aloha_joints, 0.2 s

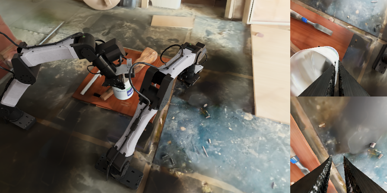R joints -13 142 136 -74 -1 4, 511 -411 90, 18 -3 -98, -29 -96 -2, 30. L joints -56 136 142 -71 6 3, 294 -165 177, 14 -40 -91, -88 -48 7, 8. Camera -117 -481 776, 54 27 -80, 43 -90 -1
[-0.975, 2.382, 2.481, -1.241, 0.108, 0.049, 0.08, -0.223, 2.482, 2.382, -1.287, -0.009, 0.073, 0.32]

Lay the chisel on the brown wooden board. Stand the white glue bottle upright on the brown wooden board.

[-1.003, 2.463, 2.533, -1.205, 0.128, 0.088, 0.00, -0.309, 2.473, 2.411, -1.292, -0.006, 0.101, 0.32]
